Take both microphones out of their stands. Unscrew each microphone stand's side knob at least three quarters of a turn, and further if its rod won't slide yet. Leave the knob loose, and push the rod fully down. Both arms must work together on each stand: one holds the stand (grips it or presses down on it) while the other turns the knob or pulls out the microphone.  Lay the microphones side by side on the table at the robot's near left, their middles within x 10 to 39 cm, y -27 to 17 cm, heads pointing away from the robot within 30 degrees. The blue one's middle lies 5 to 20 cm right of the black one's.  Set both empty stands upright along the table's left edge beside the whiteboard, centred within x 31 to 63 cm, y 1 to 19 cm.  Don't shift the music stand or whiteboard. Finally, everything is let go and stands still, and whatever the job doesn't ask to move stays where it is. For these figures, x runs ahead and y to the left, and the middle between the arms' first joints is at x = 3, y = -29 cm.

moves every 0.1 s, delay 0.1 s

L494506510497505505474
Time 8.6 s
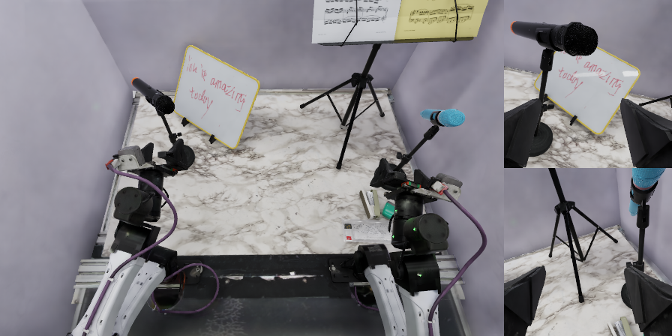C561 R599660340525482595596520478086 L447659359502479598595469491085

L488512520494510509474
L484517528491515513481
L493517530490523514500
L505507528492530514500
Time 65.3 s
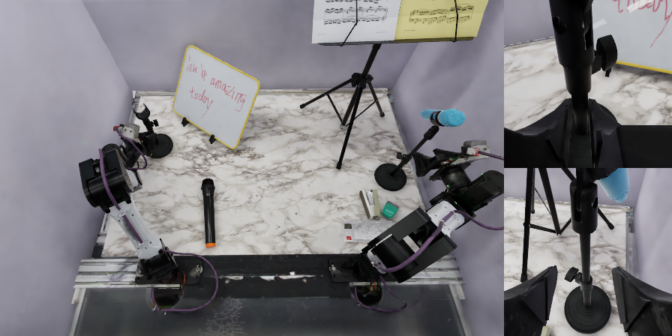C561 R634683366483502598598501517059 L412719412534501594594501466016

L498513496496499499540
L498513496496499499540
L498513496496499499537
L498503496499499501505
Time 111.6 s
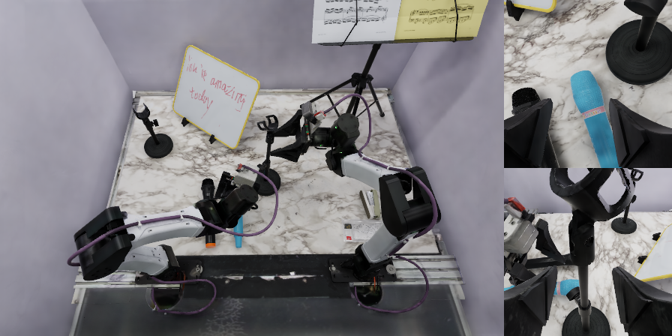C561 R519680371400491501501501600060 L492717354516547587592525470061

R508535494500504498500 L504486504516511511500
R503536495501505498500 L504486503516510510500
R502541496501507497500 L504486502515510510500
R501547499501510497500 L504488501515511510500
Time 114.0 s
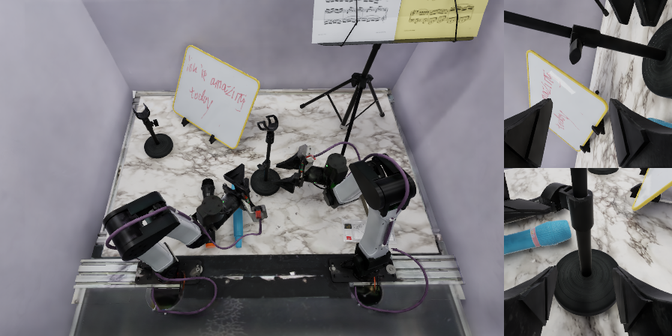C561 R523719368403501524524502597060 L501708362567505574513597482061

L512491490516518511500
L510493489512513506500
L508495489507509503500
L505496491505506501500
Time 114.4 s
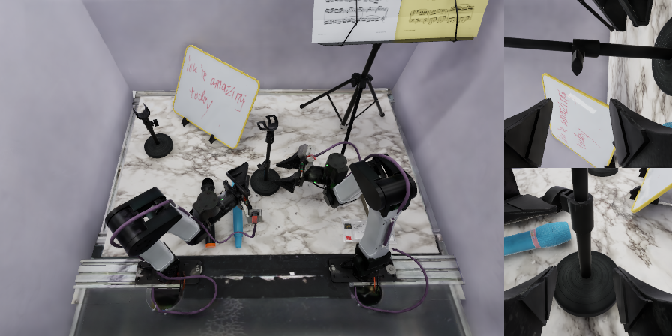C561 R523719368403501524524502597060 L503707362575503567503600492061

L503497492503505500500
L502497493503504500500
L501498494502503499500
L500499496
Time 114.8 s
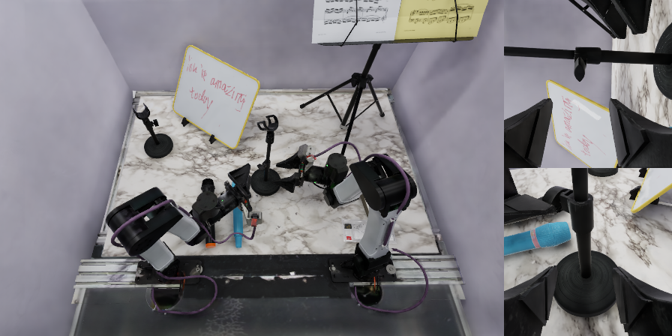C561 R523719368403501524524502597060 L504706360578502563502600495061

hold
hold
hold
L499502501
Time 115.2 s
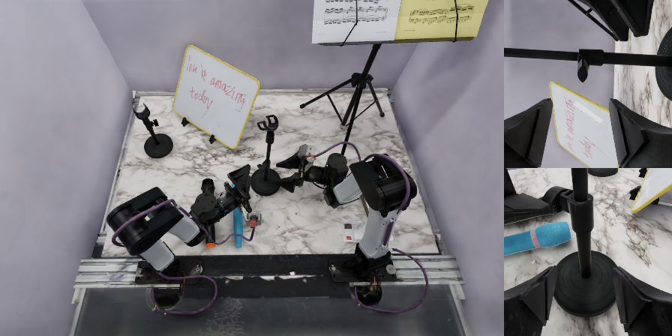C561 R523719368403501524524502597060 L504705359578500562503600496061

L499503501
L499502501
hold
hold
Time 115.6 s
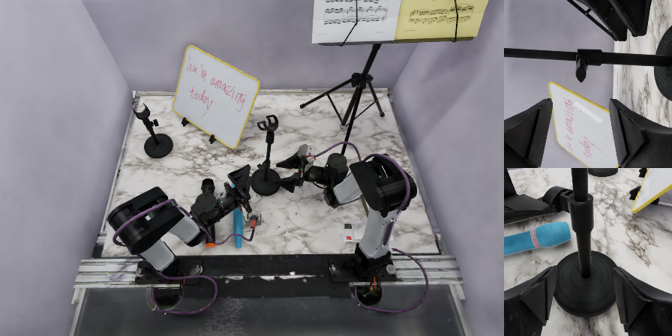C561 R523719368403501524524502597060 L504706359578501562503600495061

hold
R493498500 L507499503499499500500
R486496501 L514498506497499499500
R480496502 L520497509497499498500
R477495505 L525497512496499497500
R478495510 L525499513496499498500
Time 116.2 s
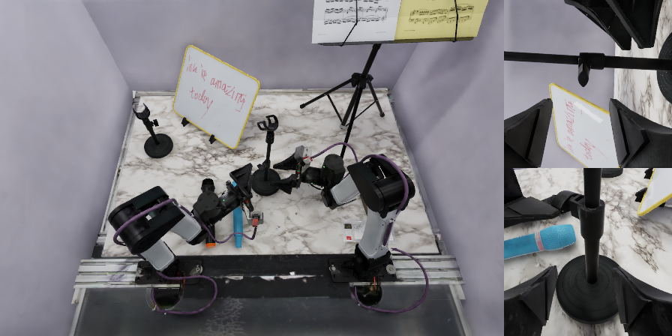C561 R519718366402501522522501597060 L508705361578500562504600496061

R479497513 L522501513496499499500
R486501511 L515500510497499499500
R491504509497502499500 L510501506497499499500
R496506507497501499500 L507502503497499499500
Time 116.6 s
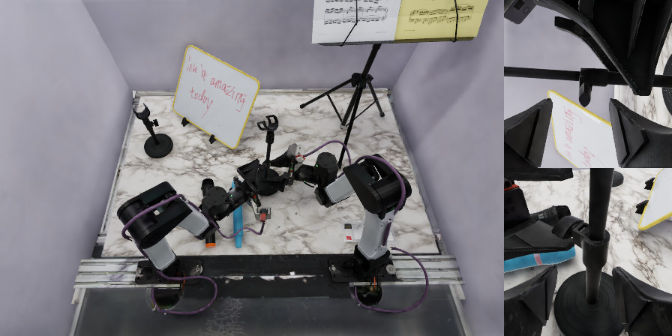C561 R514717368403500523523499597060 L512705364578500563504600495061

R497505507497501499500 L506501502497500499500
R497504507 L506500502497500499500
R497503506 L507500501
R498502505498501500460 L506499501498500499460
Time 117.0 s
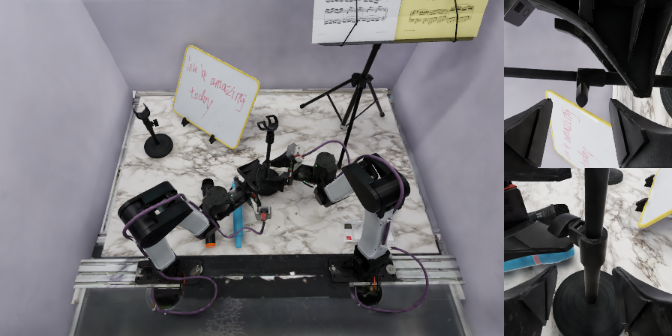C561 R514717369403500523523500597060 L512705364578501563504600493061

R499503503498501500460 L504498501499500499460
R499502501498500500460 L501500501499499499460
R499500500499500500478 L500500501500499500476
R500500498499499500482 L500499500500500500481
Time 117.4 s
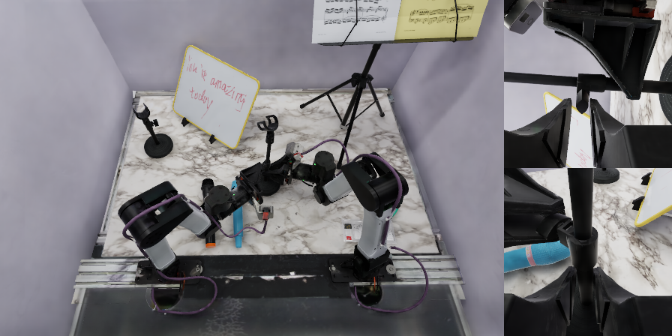C561 R514718370403501525525501597016 L513706364578503563504600491014

R500500498500499500485 L500497500501500499487
R500500498500499500485 L500497500501500499487
R500500498500499500485 L500497500501500499487
R501510495495499498490 L500497500
R503520492491499496490 L500497500
R504529489487499494490 L500497500484500486490
R505536487484499492490 L500497500471500475490
R506539485482499492490 L500498500466500471490
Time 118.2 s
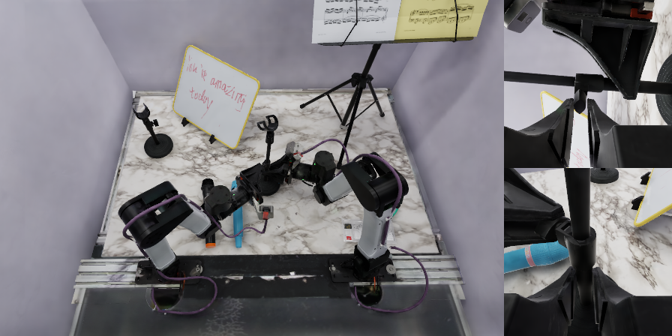C561 R514718370403501525525501597016 L513706364577502563509599486014

R506539486482499492490 L500498500455501464490
R506538486483499492490 L500499500447501457490
R506538486483499492490 L501500499438502450490
R506538486483499492490 L501500499434503447490
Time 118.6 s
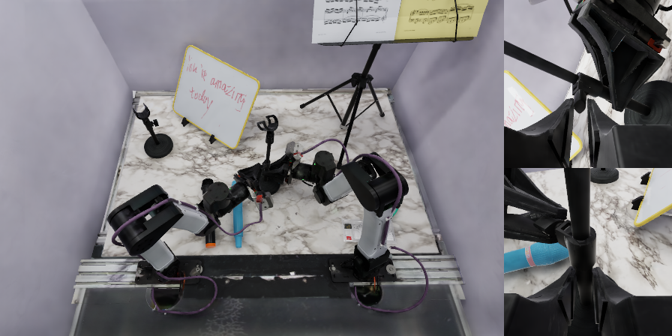C561 R514718370403501525525501597016 L513705365577502564544571445014

R506538486483499492490 L500499501443503455490
R506538486483499492490 L498497502454503464490
R506538485483499492490 L499498501452503463490
R506538485483498492490 L499498500446503458490
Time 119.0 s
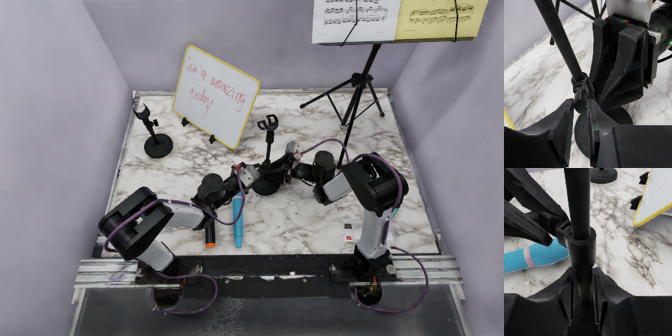C561 R514718371403501526526502597016 L512705366578502563562515423014

R505538484483498492490 L500498499438503451490
R505538484483498492490 L500498498434503447490
R505538484483498492490 L501498497433503445490
R506538484483498492490 L502497497432503444490
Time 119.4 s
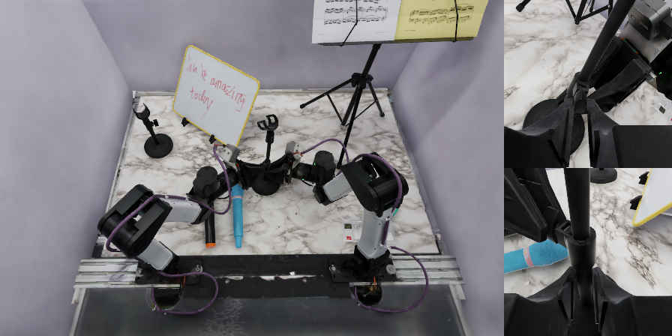C561 R514718371403501526526502597016 L512706366579503562552444436014

R506538484483498492490 L501498497444503453490
R506538484483498492490 L501499498456503463490
R505538484483498492490 L500498498473503476490
R505538484483498492490 L500498497485502486490
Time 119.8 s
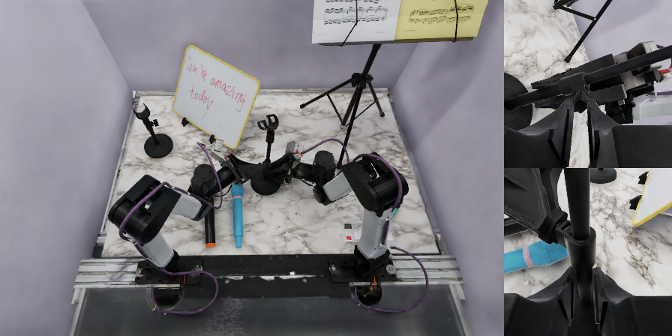C561 R514718371403501526526502597016 L512707367579502561523406473014

R505538483483498492490 L500497497493502493540
R505538483483498492490 L499498497497501496540
R505538483483498492490 L499498497499501498540
R505538483483498492490 L499499498500501499509
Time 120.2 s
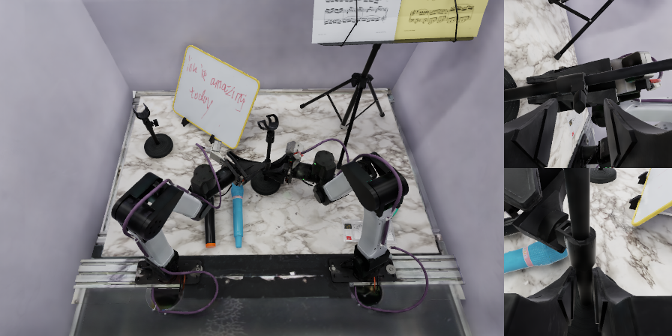C561 R514718371403501526526502597016 L512706367579501561517403480053

R505538483483498492490 L499500498500501500505
R505538483483498492490 L499501498
R505538483483498492490 L499502498
R505538483483498492490 L499502499
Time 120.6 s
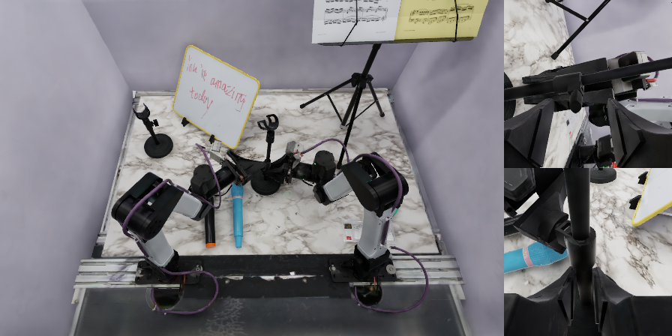C561 R514718371403501526526502597016 L512706366580501560516403480057

R505538483483498492490 L498502499
R505538483483498492490 L499502499518500515500
R505538483483498492490 L499502499537500530500
R505538483483498492490 L499502499553499543500
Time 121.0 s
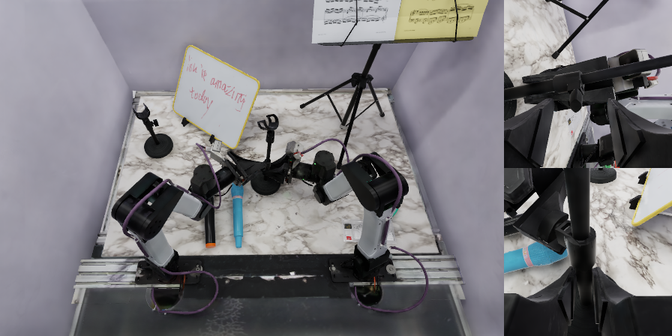C561 R514718371403501526526502597016 L512706366580501560523407471057

R505538483483498492490 L498500500562499551500
R505538483483498492490 L500503499565498555500
R505538483483498492490 L498508502566497557500
R505538483483498492490 L498510502553496548500
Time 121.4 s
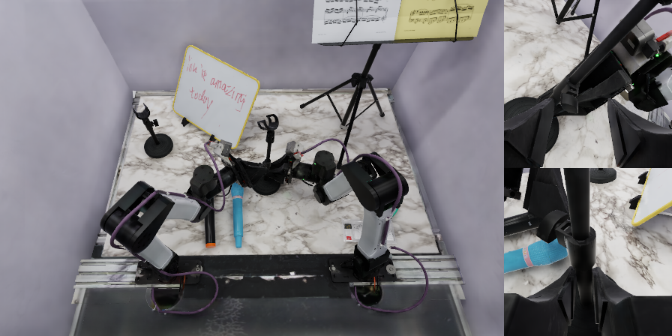C561 R514718371403501526526502597016 L513703365581498558549447430057

R505538483483498492490 L497510501540495538500
R505538483483498492490 L497508500528495527500
R505538483483498492490 L496506500536495533500
R505538483483498492490 L495507501547495541500
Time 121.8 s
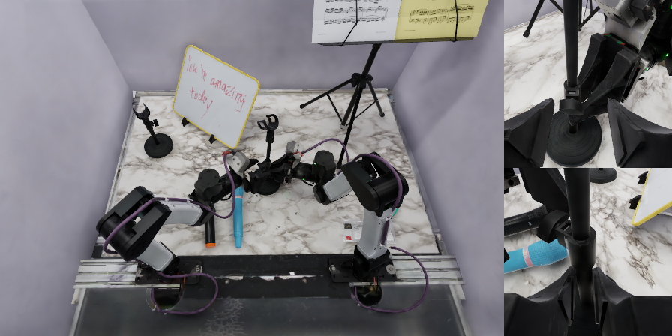C561 R514718371403501526526502597016 L514704365581500559559497419057

R505538483483498492490 L495506501558495549500
R505538483483498492490 L494505502564495553500
R505538483483498492490 L493502504567495555500
R505538483483498492490 L493502506569495556500
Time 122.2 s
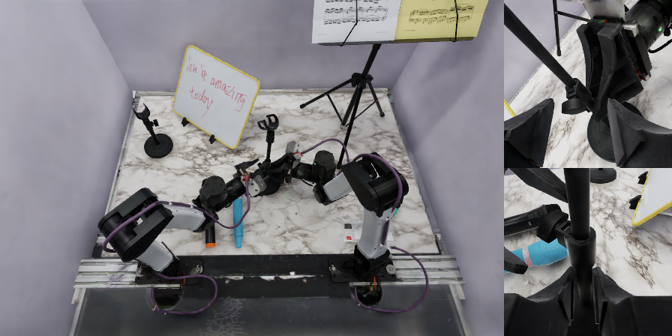C561 R514718371403501526526502597016 L514704364580502560548557434057

R505538483483498492490 L494500505570495556500
R505538483483498492490 L495497504571496555500
R505538483483498492490 L497498501560497546500
R505538483483498492490 L498497499549498536500
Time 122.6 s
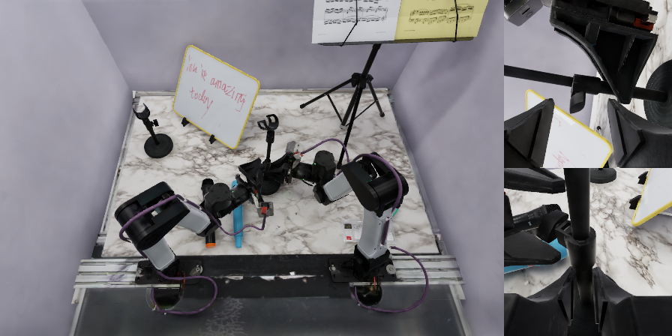C561 R514718371403501526526502597016 L513707365578504562502600492057

R505538483483498492490 L499494497533498523500
R505538483483498492490 L499493497521499513500
R505538483483498492490 L499493498512499506500
R505538483483498492490 L499497498506499504500
